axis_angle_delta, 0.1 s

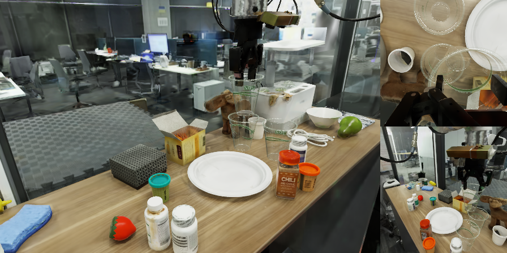R 643 -186 228, 1 -1 -100, -3 100 -1, 61. Camera 289 432 376, 63 -68 -37, -74 -67 -4

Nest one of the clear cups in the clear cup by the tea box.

position: 0.9 -1.7 -0.2; rotation: 0.65 0.68 -0.34 0.7; gripper: 6.1
